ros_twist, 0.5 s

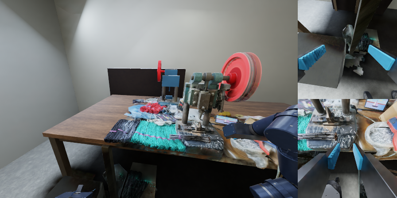R 567 -423 119, 66 -10 -74, -15 -99 0, 27. L 568 398 -310, 72 -2 -69, -1 -100 3, 92. Base. Camera 133 -1 463, 95 0 -31, 1 -100 1

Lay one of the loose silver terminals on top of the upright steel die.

right_twist: {linear: {x: 0.000, y: 0.000, z: 0.000}, angular: {x: 0.00, y: 0.00, z: 0.00}}
right_gripper: {position: 0.026}
left_twist: {linear: {x: 0.000, y: 0.000, z: 0.000}, angular: {x: 0.00, y: 0.00, z: 0.00}}
left_gripper: {position: 0.092}
cmd_vel: {linear: {x: 0.005, y: 0.000}, angular: {z: 0.019}}
